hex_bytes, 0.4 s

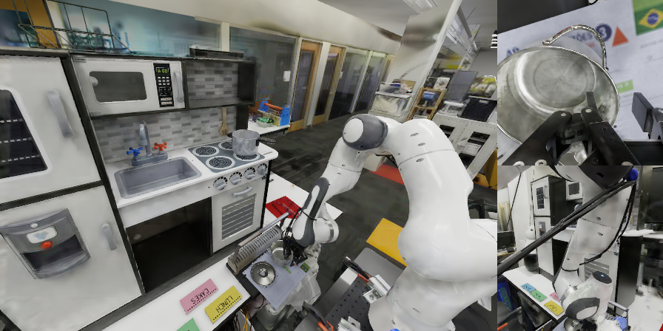R 247 837 611, -18 98 -10, 45 -1 -89, 42. Camera 907, 3 48 88, 100 -6 0

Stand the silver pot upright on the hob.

800800800800800800846
